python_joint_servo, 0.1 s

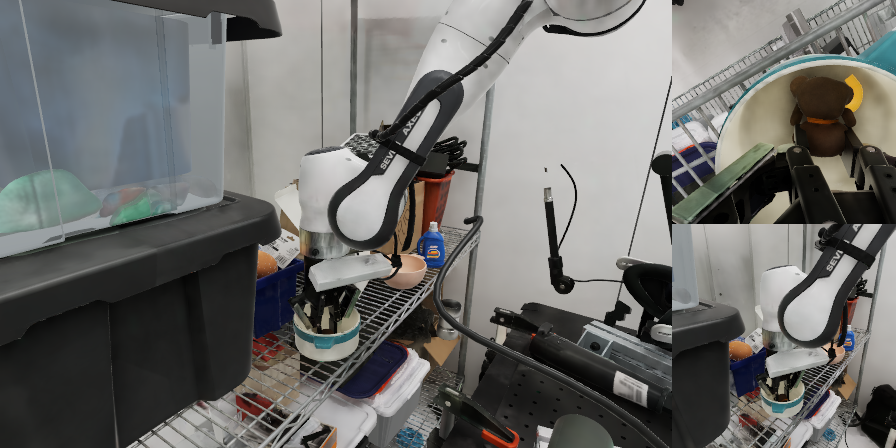R joints -8 46 14 -107 -23 151 46, 616 78 24, 0 0 -100, 41 91 0, 28. Camera 185 579 453, 60 -74 -30, -78 -63 0
arm.servo_j([-0.136, 0.807, 0.247, -1.865, -0.399, 2.632, 0.794])
arm.gripper.move(0.028)

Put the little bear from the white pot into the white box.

arm.servo_j([-0.183, 0.690, 0.301, -1.920, -0.362, 2.560, 0.764])
arm.gripper.move(0.000)
